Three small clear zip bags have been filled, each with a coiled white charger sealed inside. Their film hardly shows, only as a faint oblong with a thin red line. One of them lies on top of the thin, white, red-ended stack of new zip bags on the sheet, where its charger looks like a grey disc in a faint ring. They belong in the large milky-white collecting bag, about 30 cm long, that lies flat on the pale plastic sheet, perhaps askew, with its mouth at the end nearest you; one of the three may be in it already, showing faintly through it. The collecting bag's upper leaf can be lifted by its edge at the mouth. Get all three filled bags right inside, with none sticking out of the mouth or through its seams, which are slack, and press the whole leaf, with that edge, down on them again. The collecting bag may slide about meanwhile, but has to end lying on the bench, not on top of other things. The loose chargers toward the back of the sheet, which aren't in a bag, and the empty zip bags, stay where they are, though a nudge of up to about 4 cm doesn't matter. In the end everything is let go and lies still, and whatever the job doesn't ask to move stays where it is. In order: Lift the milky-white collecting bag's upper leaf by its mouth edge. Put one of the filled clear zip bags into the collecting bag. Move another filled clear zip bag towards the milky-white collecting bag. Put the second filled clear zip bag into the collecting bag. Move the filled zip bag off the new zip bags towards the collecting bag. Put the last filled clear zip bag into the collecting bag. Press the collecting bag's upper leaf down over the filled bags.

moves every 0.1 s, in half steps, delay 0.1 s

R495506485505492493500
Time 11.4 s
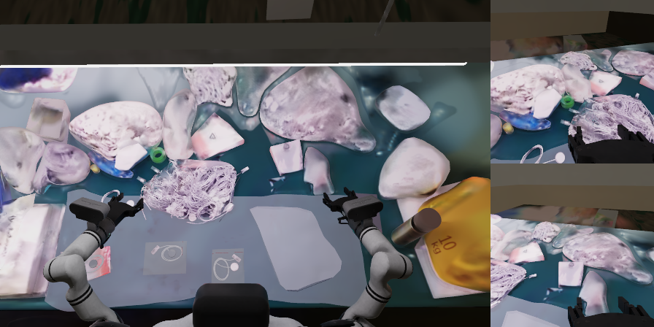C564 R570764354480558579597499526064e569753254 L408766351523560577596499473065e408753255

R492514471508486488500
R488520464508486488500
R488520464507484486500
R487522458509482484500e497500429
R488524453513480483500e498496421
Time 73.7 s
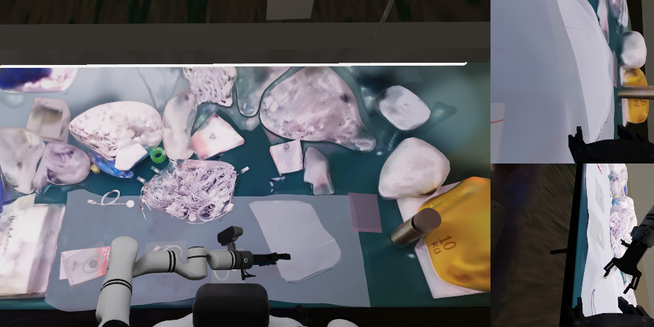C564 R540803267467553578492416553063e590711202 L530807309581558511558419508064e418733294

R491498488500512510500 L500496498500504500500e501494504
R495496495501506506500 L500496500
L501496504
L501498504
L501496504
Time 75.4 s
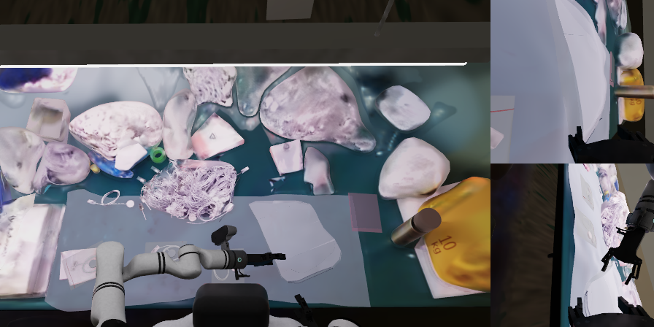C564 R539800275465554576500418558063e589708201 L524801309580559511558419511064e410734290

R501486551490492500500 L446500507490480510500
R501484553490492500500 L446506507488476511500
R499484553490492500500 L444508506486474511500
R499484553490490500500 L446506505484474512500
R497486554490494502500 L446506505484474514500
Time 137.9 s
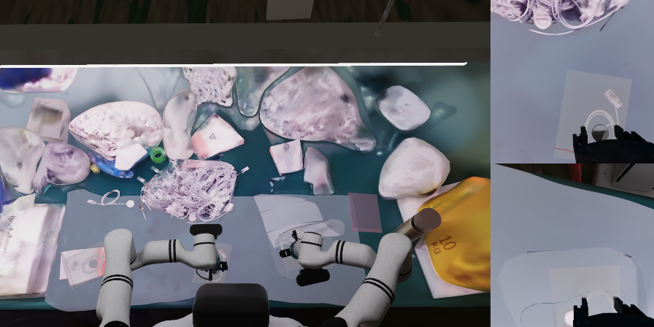C564 R538815318495598518403499478048e587712290 L472815304500600500600500501051e420727298

hold
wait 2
R500500502502500502516 L500500500498500500514
R500500502502500502516 L500500500500500500513
R499486496500500500512 L500470500500500500509
R493472487 L498444498
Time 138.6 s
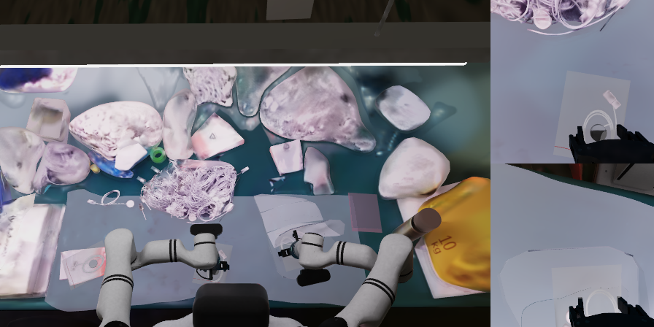C564 R538815318495598519403500478062e588711290 L472814303500600500600500501062e420727298

R492468483498500498500 L485436507500492500500
R493470479496500499500 L475442505500484502500
R486476472494498499500 L458462507500476502500
R486482470493500497500 L451480508500472500500
R481484467493500497500 L440494509500466500500e446510477
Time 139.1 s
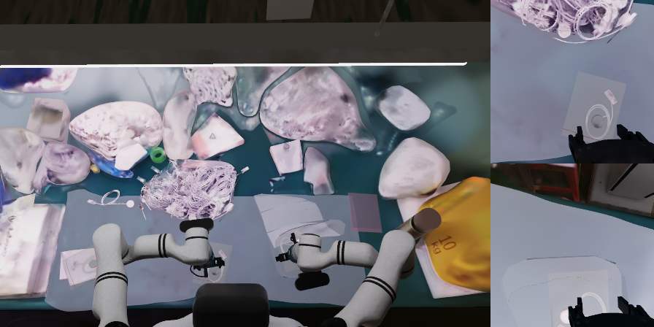C564 R536808312496599514403499478063e587708292 L467802304500600500599500514063e415722300

R478486464493498497500 L440500507500464500500e447514472
R476488466491498498500 L438502505498462502500
R475490470492500500500 L438500505498462502500
R469492480 L438500505500464500500
R468494482496500499500 L438500505500464500500
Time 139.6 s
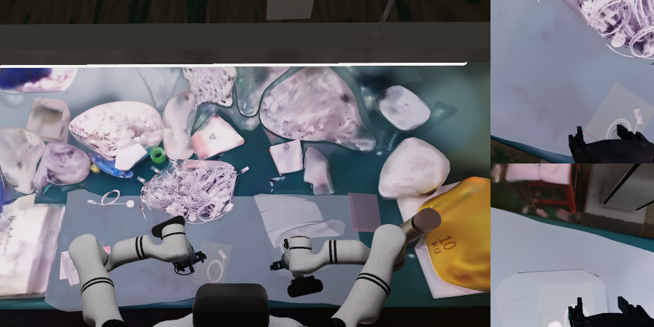C564 R530806304498600508402499479063e582708296 L453801305500600499589500545063e402724294

R460496492496502499500 L438500507500462500500
R459498500 L440500507500462500500
R456500505500502500500 L440500505500462500500e461506461
R456500505500504500500e458522515 L440500505498464500500e465508458
R452500506498504500500e456522513 L437502503498464502500
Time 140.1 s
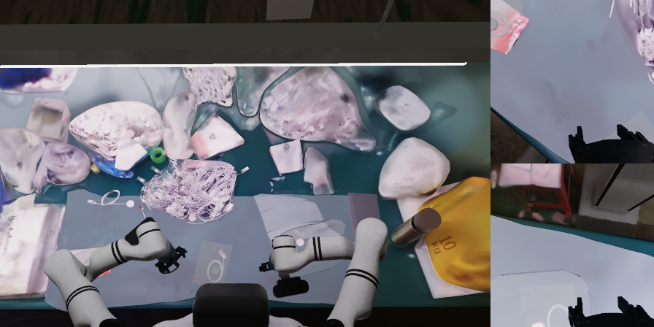C564 R521805303499600506402500481063e573711300 L438801307501600500570500572063e391724285

R454502504498504500500 L437502503500462502500
R454500506498504500500 L437500503500462500500
R454500506 L438500505500462500500
R454500506500504500500 L438502505498462500500
R454502504500504500500 L440500505498464500500
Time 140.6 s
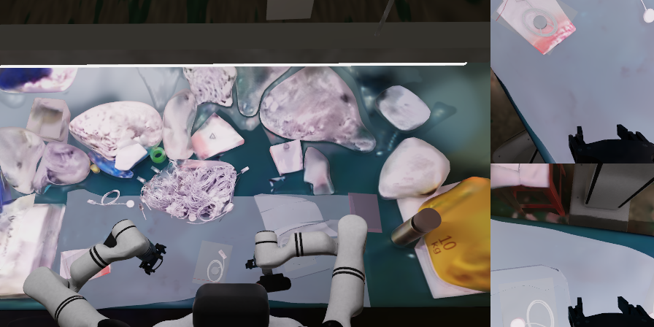C564 R510805305499600505401499485063e562714303 L423801308501600500542500591063e383723275

R454502506498504500500 L440500505500462500500
R454500506 L439500503500462500500
R456500505498504500500 L439500503500462500500
R456500503498504498500 L440500505500464500500e487502470
R456500505500504498500 L439500503498464500500e490504473
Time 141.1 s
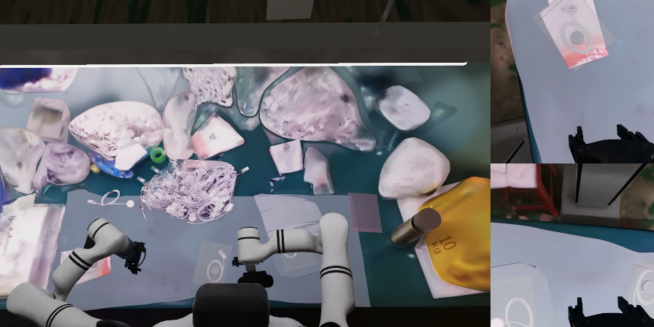C564 R499806307499600503401499490063e551715305 L409801310501600500510500600063e378721268

R454500504500504500500 L439502501498462500500
R454502504 L441502502500462500500
R454502504498504500500 L440500505500462500500
R454500504 L442500504500464500500
R454500504498504500500 L442498504500464500500
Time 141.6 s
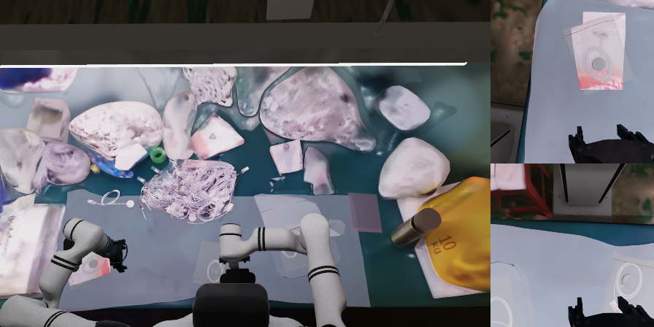C564 R488806309500600503400500494063e540716305 L394802311501600500477500597063e376721262

R454500504 L441498502500462500500
R456502503498504500500 L444498504500464500500
R471500500 L464500502500480500500
R477500499 L470500504500484500500
R478500503 L470500504500480500500
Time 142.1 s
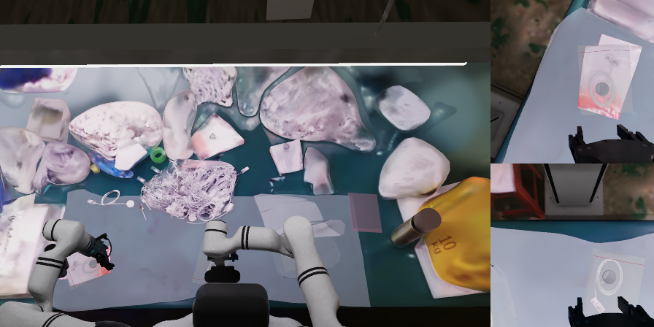C564 R479806310500600502400500498063e530715303 L382802312501600500452501588063e374720260

R478500503500502500500 L470498504500480502500
R482500500 L477496505500486500500
R484500499 L478496505500488500500
R485500499e486484501 L482498504502490500500e502506500
R488500501e488482502 L484498503502492500500e504508499
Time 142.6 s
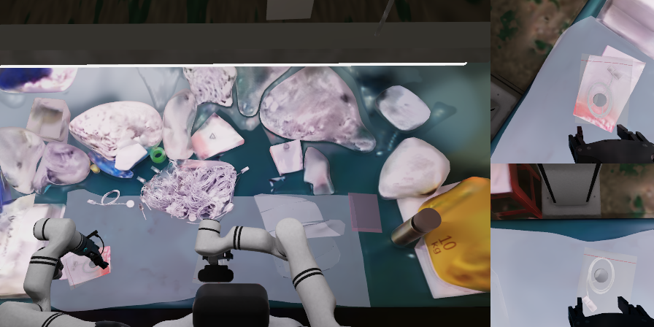C564 R474807310500600501400500499063e525715302 L376801312501600500440500580063e374719260

R491498504500502500500 L487502499498492500500
R493498506 L490502500498492500500
R490498500 L490500502500492500500
R492500500 L492500502
R496500499 L496498501
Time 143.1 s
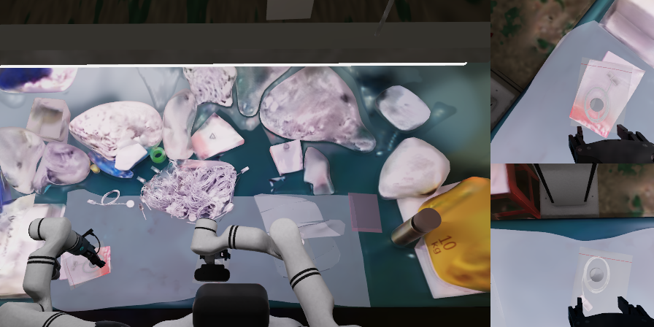C564 R472807311500600501400500500063e523713302 L373802312501600500435501576063e375720261

hold
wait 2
R499502494 L496502499
R498504490500502502500 L493504497
R499506488 L491506496500502500500
R501504494 L493506495
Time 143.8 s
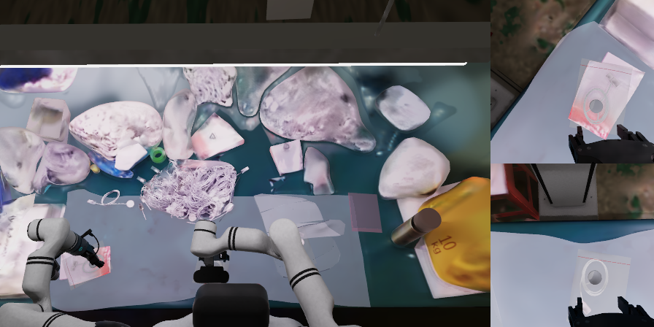C564 R472807309499600501400499500063e523713302 L372802312501600500435500576063e375720260

R501504496500502500500 L493506495
R501506494e496490501 L493506495
R500508490e495488503 L492506493500502500500
R499502494 L495506495
R499502494500502500500 L493506495
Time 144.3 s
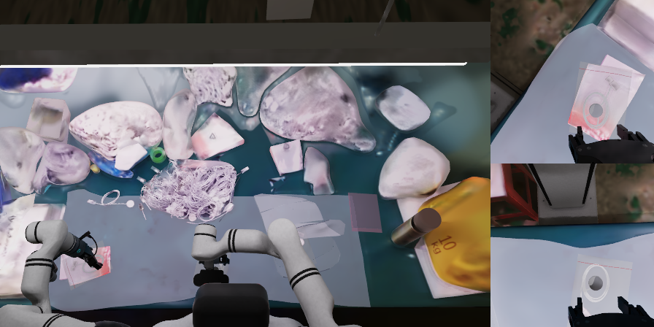C564 R472809307499600501400499501063e522712302 L371803311500600500436500577063e374720259

R501504494 L493506495
R500506490 L492508493500502500500
R500504492498502500500 L495506497
R500504492 L495506495
R500506492e494488501 L493508495
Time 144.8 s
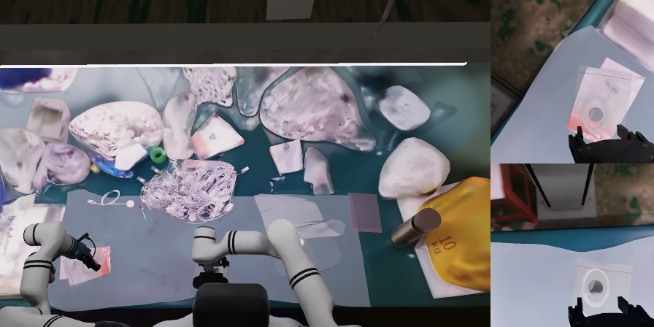C564 R471809305499600501400499503063e522712302 L369804310500600500437500578063e374720258

R500508490e494486501 L492510493
R499500496 L495506495
R499502496500502500500 L497506495500502500500
R500504492 L495508495
R500506490 L492508493
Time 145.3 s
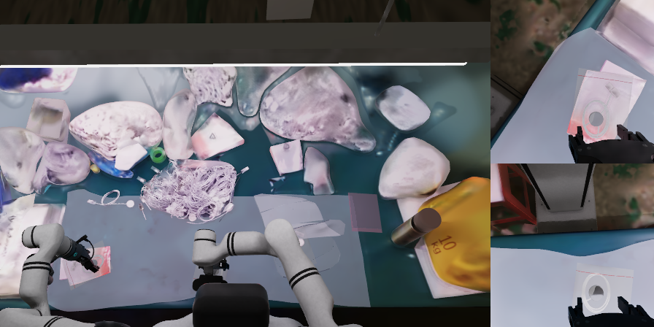C564 R471810303499600500400499504063e522711302 L368806309500600500437500578063e374721257

R500504492 L495506495
R500508498 L495506495500502500500
R500512500e494494499 L493508495
R502514502e494492499 L492510491
R500506502 L497506495
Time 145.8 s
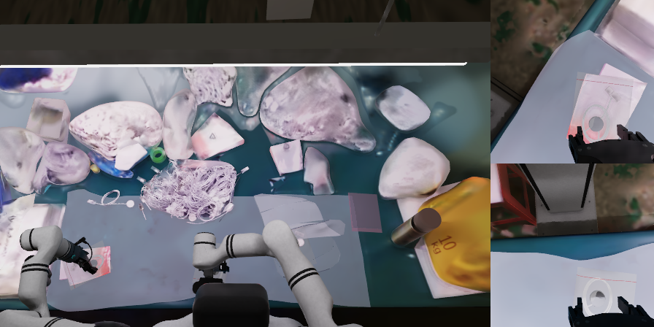C564 R471813302499600500400499504063e521711301 L366807308500600501439499579063e374721256

R501506504 L500508498
R500508502 L500512500
R500512500 L502514500
R500508500 L502510500
R500506500 L502510500
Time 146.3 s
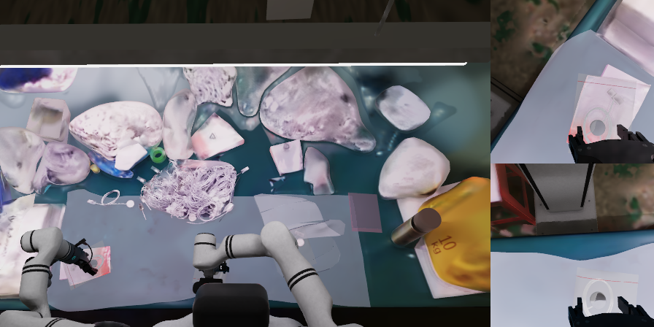C564 R471815302499600500400499504063e520711301 L365809308500600501438499579063e374722256

R502506502 L500512500
R502508502 L502514500
R502506502e494492499 L502510500
R500506500e494492499 L502508500
R498504502 L500508500
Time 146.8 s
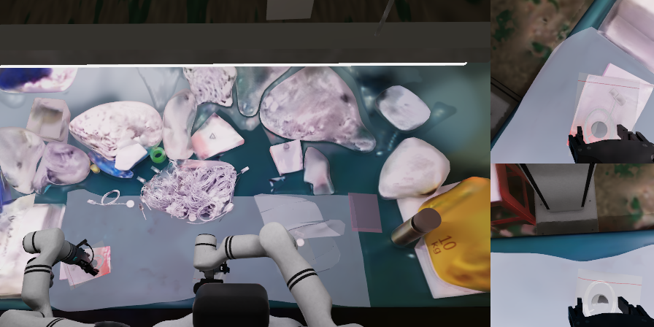C564 R471816302499600500400499504063e520712301 L365811308500600501438499579063e375723256

R501508504 L500510500
R500510500 L502510502
R502510500 L502512500
R502510500 L502512500
R500500500 L500500500
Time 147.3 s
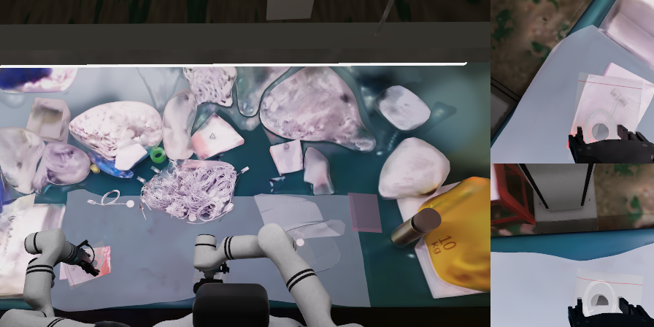C564 R471818302499600500400499504063e519712300 L365813308500600501438499579063e375724257

R500500500 L500500500
R500498500
R500498500
hold
L500504502
L500508500
L502508500
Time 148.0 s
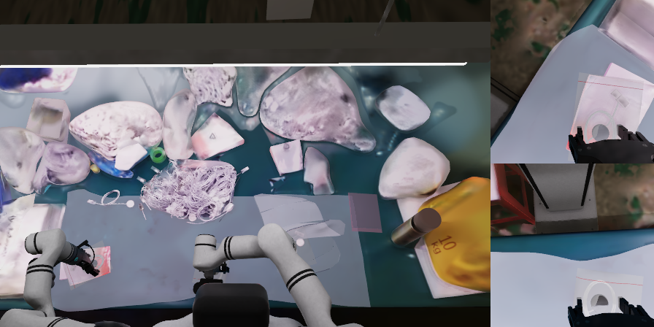C564 R471817302499600500400499504064e519712300 L365814308500600501438499579063e376724257

L502510500
L500500500
L500500500
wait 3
R500498500500500500495 L500498500500500500495
R500498500500500500495 L500498500500500500495
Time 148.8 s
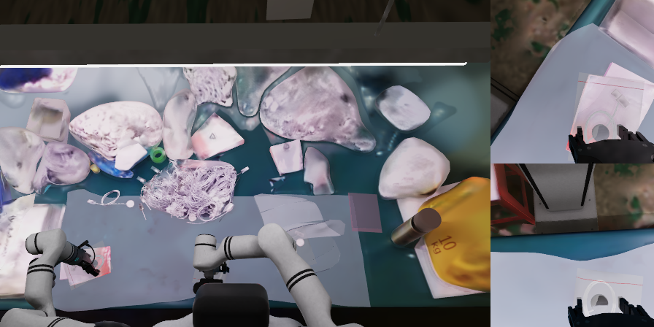C564 R471817302499600500400499504063e519712300 L365815308500600501438500579063e376724257

R500498500500500500495 L500498500500500500495
R500500500500500500495 L500498500500500500495
R500500500500500500495 L500498500500500500495
R500500500500500500495 L500498500500500500495
R500500500500500500495 L500500500500500500495
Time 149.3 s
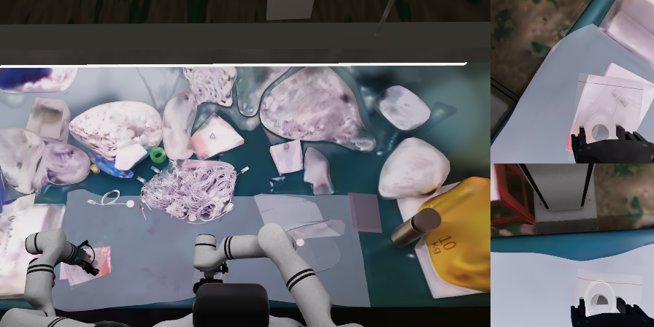C564 R471817302499600500400499504055e519712300 L365814308500600501438500579055e376724257

R500500500500500500495 L500500500500500500495
R500500500500500500495 L500500500500500500495
R500500500500500500495 L500500500500500500495
R500500500500500500495 L500500500500500500495
R500500500500500500508 L500500500500500500495
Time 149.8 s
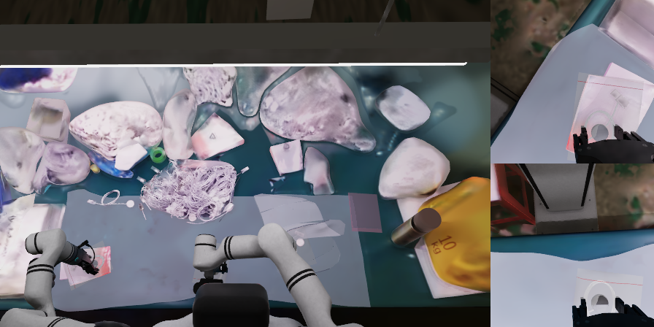C564 R471817302499600500400499504051e519712300 L365814308500600501438500579049e376724257

L500500500500500500508
hold
R504480499 L504478499500502500500
R508460498 L508456500500504500500
R522456499500496500500 L518454500500514500500
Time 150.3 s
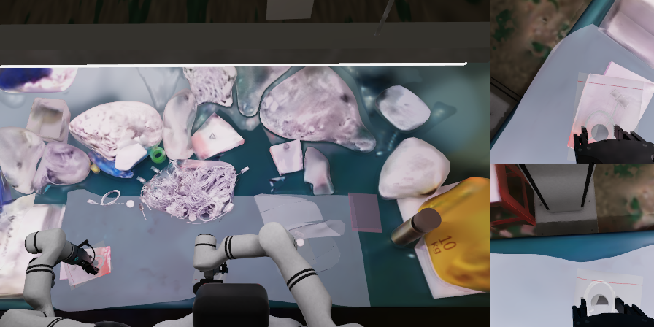C564 R471815301499600499400499504051e520710301 L366811308500600501439500579049e375723257

R535464499502492500500 L530464496500520500500
R548480496502492500500 L544480495500526500500
R556490494502492500500 L550492496500532502500
R560496493500490500500 L554498495498534500500
R558496492500490500500 L558500494498534500500
